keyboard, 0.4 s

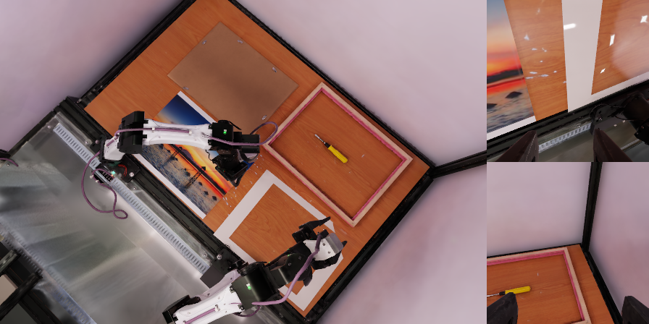R 225 952 9, 81 29 51, 53 0 -85, 62. L -36 1229 177, 8 84 -53, 68 -43 -59, 32. Camera 1357, 0 98 19, 100 0 0

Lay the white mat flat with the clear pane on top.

R> x1 L> d1 r1
